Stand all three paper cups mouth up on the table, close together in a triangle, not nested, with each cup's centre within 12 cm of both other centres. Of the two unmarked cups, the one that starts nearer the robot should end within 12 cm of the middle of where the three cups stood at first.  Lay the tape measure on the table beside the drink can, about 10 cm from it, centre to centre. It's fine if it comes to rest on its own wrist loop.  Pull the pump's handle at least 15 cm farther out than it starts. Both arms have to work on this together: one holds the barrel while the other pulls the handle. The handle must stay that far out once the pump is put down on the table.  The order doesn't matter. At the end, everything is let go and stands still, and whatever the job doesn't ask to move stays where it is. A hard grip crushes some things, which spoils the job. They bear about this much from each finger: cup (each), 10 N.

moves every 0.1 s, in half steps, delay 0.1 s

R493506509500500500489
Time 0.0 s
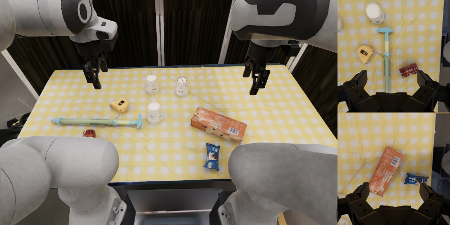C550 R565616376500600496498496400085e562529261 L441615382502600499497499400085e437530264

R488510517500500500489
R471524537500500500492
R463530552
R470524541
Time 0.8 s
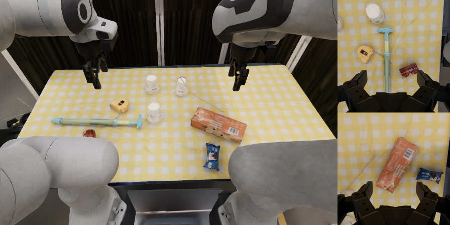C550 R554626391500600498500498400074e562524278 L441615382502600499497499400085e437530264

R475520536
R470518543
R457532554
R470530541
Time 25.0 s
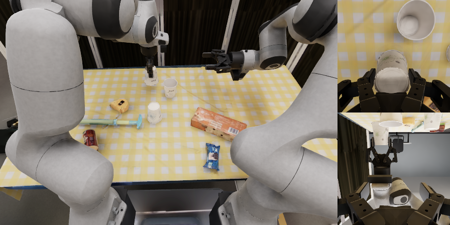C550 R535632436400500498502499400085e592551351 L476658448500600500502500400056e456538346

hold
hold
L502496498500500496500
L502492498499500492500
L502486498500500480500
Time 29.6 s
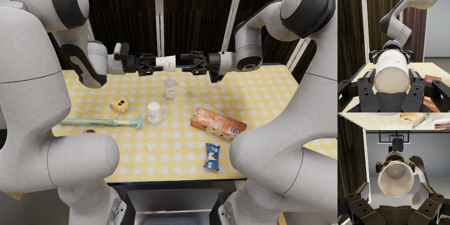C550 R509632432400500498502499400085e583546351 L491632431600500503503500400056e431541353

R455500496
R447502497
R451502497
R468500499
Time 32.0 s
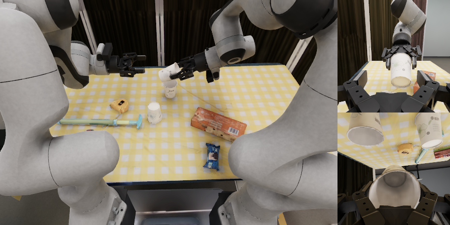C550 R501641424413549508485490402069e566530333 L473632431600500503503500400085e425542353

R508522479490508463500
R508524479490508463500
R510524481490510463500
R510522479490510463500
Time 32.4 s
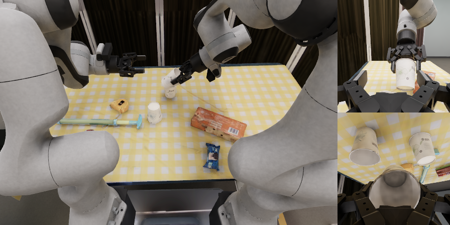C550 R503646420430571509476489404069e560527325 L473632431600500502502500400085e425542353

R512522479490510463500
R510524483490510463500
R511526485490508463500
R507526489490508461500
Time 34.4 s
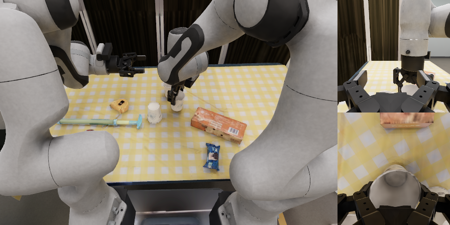C550 R507672414500600500452500412069e552534337 L473632431600500502502500400085e425542353

R498516504
R498510504
R496504502
R496502502
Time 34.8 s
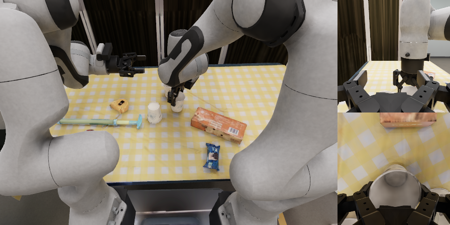C550 R507674415500600500452500412069e551535339 L473632431600500502502500400085e425542353

hold
hold
hold
hold
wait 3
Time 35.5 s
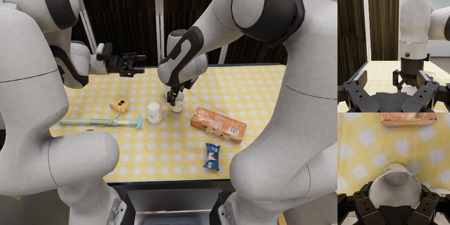C550 R507674415500600500452500412069e551535339 L473632431600500502502500400085e425542353

hold
R500500500500500500514
R500500500500500500514
R500490500500500500511
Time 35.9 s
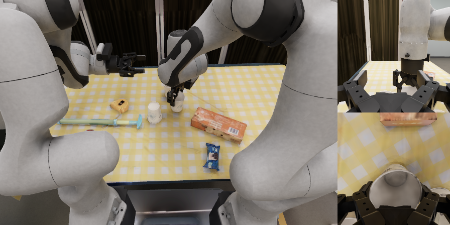C550 R507674415500600500452500412080e551535338 L473632431600500502502500400085e425542353

R500478500
R500452498
R499434494
R491426489500494500492
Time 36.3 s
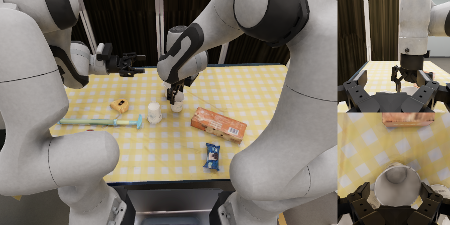C550 R506667415500600501452500412083e552532334 L473632431600500502502500400085e425542353

R484432483500488500492
R467458473498480500494
R459474466498476500500
R446494461498470500500
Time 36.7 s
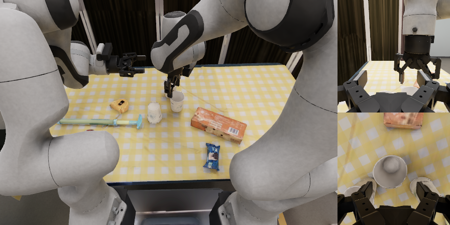C550 R500657411500600501464501407074e551529327 L473632431600500502502500400085e425542353

R444500461498468500500
R470502475500482500500
R476504482500484500500
R474504482500480500500
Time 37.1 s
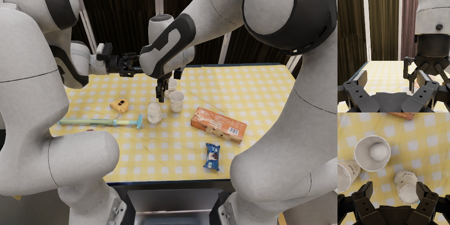C550 R492657406500600501481501402074e549529326 L473632431600500502502500400085e425542353

R463504473500480500500
R474500482500488500500
R487500491500490500500
R489502491498490500500
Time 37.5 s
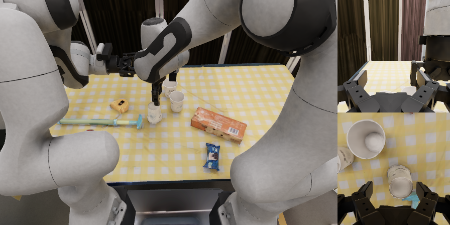C550 R486658402500600501492501400074e548529326 L473632431600500502502500400085e425542353

R483502488500490500500
R485500489500492500500
R489498493500492500500
R493500495
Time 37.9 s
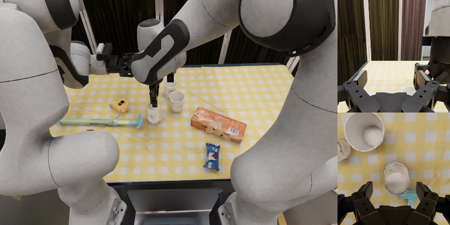C550 R483658400500600501498501400074e548529326 L473632431600500502502500400085e425542353

R491500493498496500500
R489500491500494500500
R491500493500494500500
R496498496
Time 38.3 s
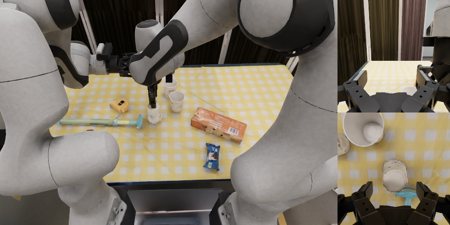C550 R481658399500600501502501400074e547529327 L473632431600500502502500400085e425542353

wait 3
R502508500
R502516498
R502534500
R502542500
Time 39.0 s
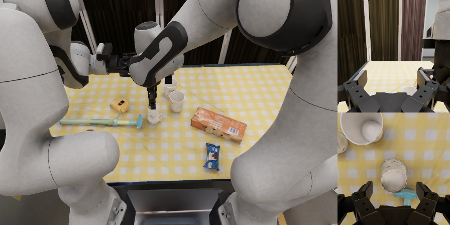C550 R481661399500600500502500400074e547530328 L473632431600500502502500400085e425542353

R500534500
R498524500
R500516500
R500520502
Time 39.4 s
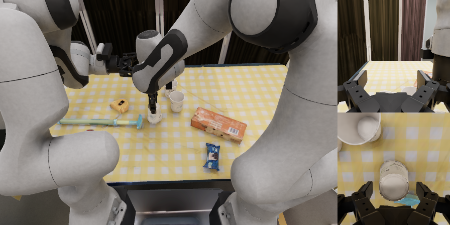C550 R481667399500600500502500400074e546532332 L473632431600500502502500400085e425542353

R500520500
R500516500
R500508500
R500510500
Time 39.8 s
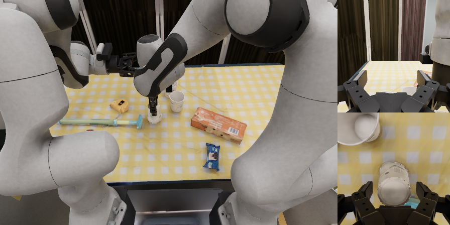C550 R481671399500600500502500400074e545534335 L473632431600500502502500400085e425542353

R500512500
R498514500
R500508500
R500500502
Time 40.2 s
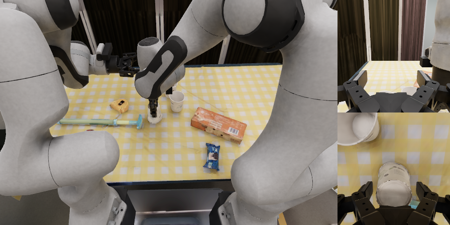C550 R481673399500600500502500400074e545535336 L473632431600500502502500400085e425542353

hold
hold
hold
hold
R500498498500500500483
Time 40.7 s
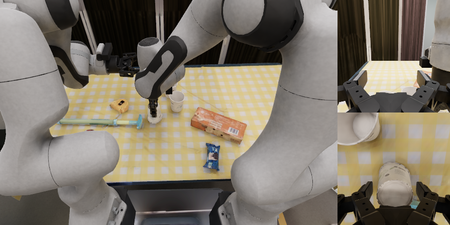C550 R481673399500600500502500400074e545535336 L473632431600500502502500400085e425542353

R500500498500500500483
R500500498500500500486
R500500500500500500495
hold
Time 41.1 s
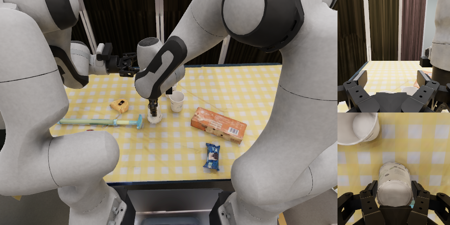C550 R481673399500600500502500400057e545534335 L473632431600500502502500400085e425542353

hold
R500486500
R500472500
R500446498
R500430496
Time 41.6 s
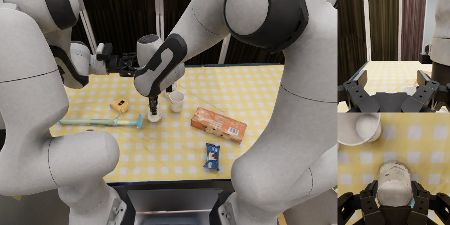C550 R481667399500600501502501400057e545532332 L473632431600500502502500400085e425542353

R502440498
R502460498
R500490498
hold
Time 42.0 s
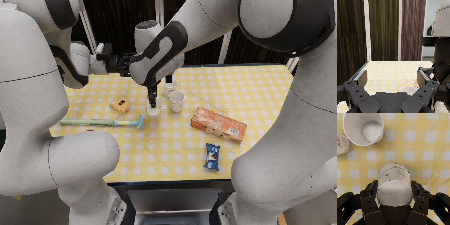C550 R481658399500600501502501400057e547529326 L473632431600500502502500400085e425542353

hold
hold
R505494508498500504500
R509486515499500508500
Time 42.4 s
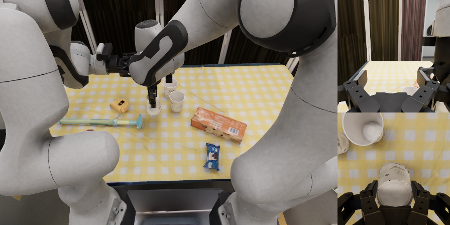C550 R481658399499600500502500400057e548529326 L473632431600500502502500400085e425542353

R523470532500500518500
R532458539500500524500
R525470526500500518500
R520470524500500516500
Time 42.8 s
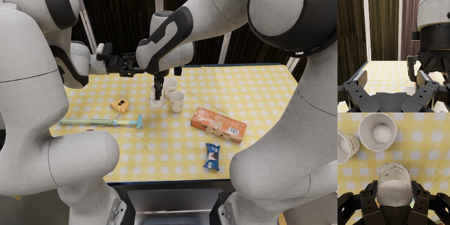C550 R488651407486599500502500400057e551527323 L473632431600500502502500400085e425542353

R517466529498500522500
R535452547501500528500
R541452546499498530500
R528456538499498532500
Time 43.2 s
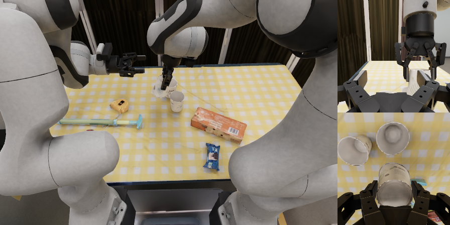C550 R493643414469595500502500400057e554526321 L473632431600500502502500400085e425542353

R519468528498500524500
R518476522498500526500
R507480515499498534500
R507484515500500540500
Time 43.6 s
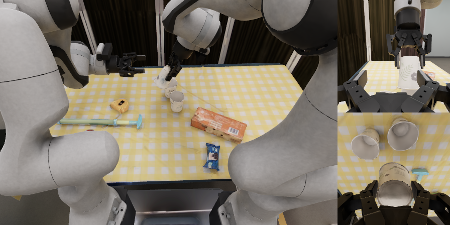C550 R496637419449586499502500400057e557526321 L473632431600500502502500400085e425542353

R509492509500500540500
R496498502500498538500
R496498502500500538500
R502496504500500538500
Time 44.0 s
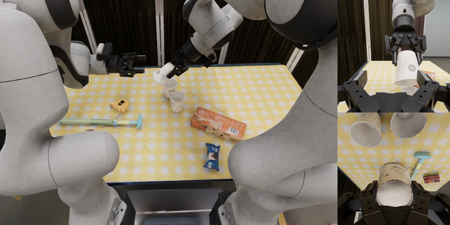C550 R497636421427568498502500400057e560527325 L473632431600500502502500400085e425542353

R501494506500500540500
R500496504500500540500
R501496506500500540500
R502496504500500538500
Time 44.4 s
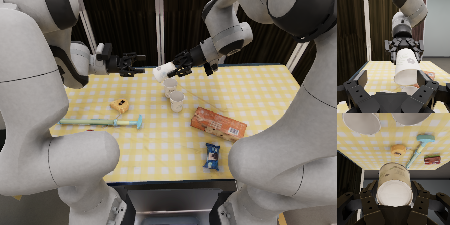C550 R497634421410544498502500400057e565530332 L473632431600500502502500400085e425542353

R501494506500500538500
R501494506500500538500 L507500491
R502496504498500538500 L514500481
R504498504499500528500 L517500472
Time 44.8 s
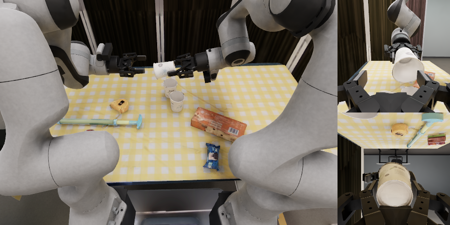C550 R497633422401516498502499400057e570535340 L475633429600500502502500400085e425541352

R502500504500500518500 L516500474
R498496502501500512500 L512500481
R498496500499500510500 L511500485
R502504500499500508500 L509500489
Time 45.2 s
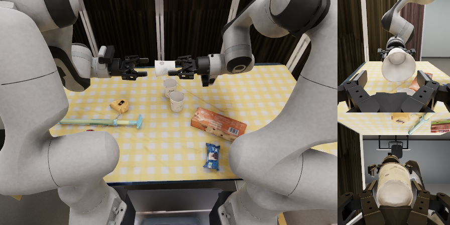C550 R497632422400505498502499400057e573539345 L477633425600500502502500400085e426540350

R502502502 L507500489
R500500502500500504500 L507500487
R498500500500500504500 L509500485
R500502500499500506500 L509500487
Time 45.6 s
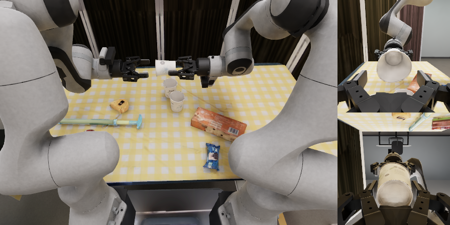C550 R498632422400502498502500400057e574540346 L478632423600500502502500400085e427539349

L507500493
L504500498
hold
hold
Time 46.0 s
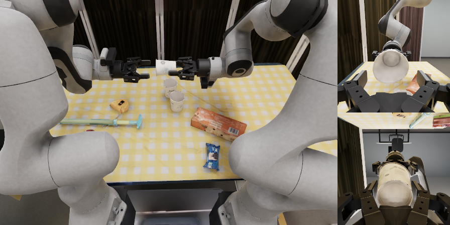C550 R498632423400500498502499400057e575541347 L479632422600500502502500400085e427538349

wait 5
L506500499
L512498501
L530498503
L543498504
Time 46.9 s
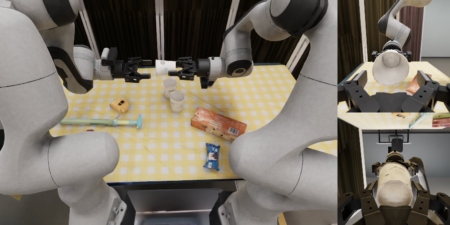C550 R498632422400500498502499400057e575541347 L482632422600500502502500400085e428538348

L551498503
L547496504
L530496503
L520498502
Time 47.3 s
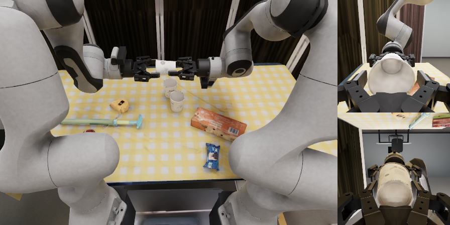C550 R498632422400500498502499400057e575541347 L491631423600500502502500400085e431537348

L508500501
hold
L500500502500500500484
L500500502500500500484
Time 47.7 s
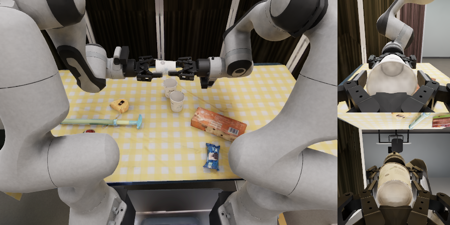C550 R498632422400500498502499400057e575541347 L492631423600500502502500400081e431537348

L500500500500500500488
hold
R500500500500500500528
R500500500500500500528
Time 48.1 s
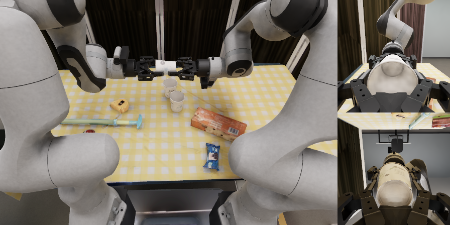C550 R498632422400500498502499400060e575541347 L492631423600500503503500400069e431537348

R512500501500500500525 L498502500498500504500
R524500502500500500517 L498506500499500508500
R550498501500498500509 L496510498500500518500
R566498502 L496514496500500522500
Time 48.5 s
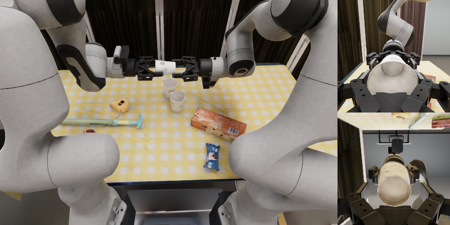C550 R502632423400500498502499400085e576541347 L492633423600506503503500400069e432536346

R554498501 L498510496500500518500
R550500499 L498512496500500516500
R552502499 L494520497498500520500
R573500503 L494518497498500524500
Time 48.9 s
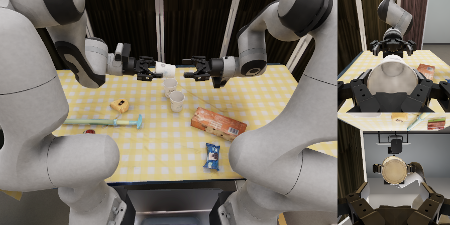C550 R514632423400501498502499400085e580541346 L491636423598520503503500400069e434533342

R555500503 L498508496500500516500
R546504500500500498500 L496514496500500520500
R548506498501498492500 L492524497499500528500
R550502499501500492500 L494516499498500524500
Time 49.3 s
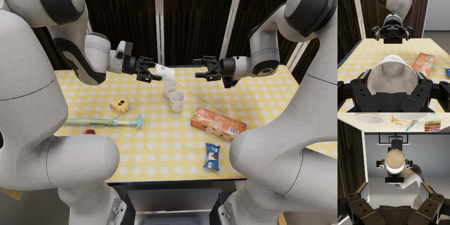C550 R526633423400503498502500400085e583541345 L490639423593536503503500400069e436530338

R535502493501500486500 L498512496498500526500
R512512483500498476500 L489528495499500532500
R502514478501498464500 L489528495500500540500
R498510476500500462500 L495522494498500538500
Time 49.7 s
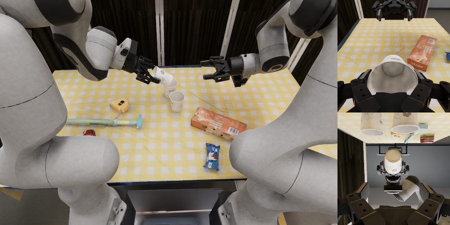C550 R532634420402519498502500400085e580537339 L488643422583556502503500400069e439528332

R490516475500500462500 L489526495498500538500
R488520475500500462500 L488528497498500538500
R492518479500500462500 L487528495498500538500
R494514478500500462500 L490526497500500538500
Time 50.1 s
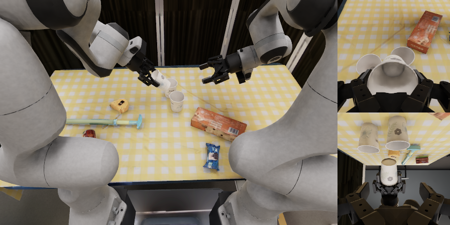C550 R530637416411546498502500400085e572529329 L486648421564577501503500400069e442526328

R492516475500500462500 L492526497500500538500
R492518475502500460500 L492526497500500538500
R494518476502500460500 L496526498498500540500
R494516476500500460500 L494526501498498540500
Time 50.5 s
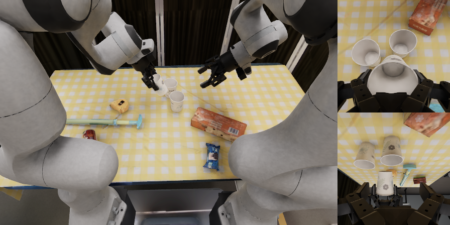C550 R529640411428569499502500400085e565525318 L485654421541591501502500400069e445526328

R494518476500500462500 L494528503498500540500
R494518476500500462500 L494528503500500538500
R494516478500500460500 L494530505499500536500
R496514478500500460500 L496532504499500534500
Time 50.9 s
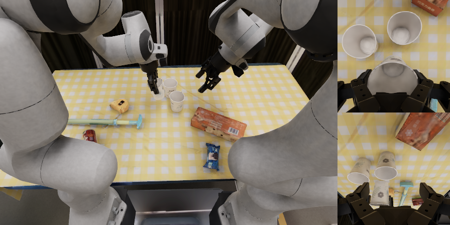C550 R527643406450587499502500400085e559523309 L484659420514599500502500400069e447528331

R496514478500500460500 L496542504500498526500
R496514478501500464500 L496544504500498518500
R497510488502500476500 L496532502501500510500
R499508490500500482500 L498524504
